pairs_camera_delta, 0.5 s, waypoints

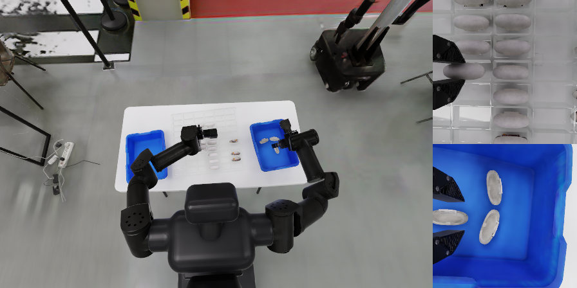R 380 5 1363, -13 10 99, 95 -27 15, 40. L -106 20 1340, 7 36 93, 11 93 -36, 22. Camera 1328, 0 -37 -93

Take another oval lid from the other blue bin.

R: position x=+2 y=+3 z=+9 rotation rx=-1.9 ry=+3.6 rz=+1.5 grip=+1 | L: position x=+0 y=+1 z=+8 rotation rx=-0.1 ry=-3.6 rz=+1.5 grip=-22
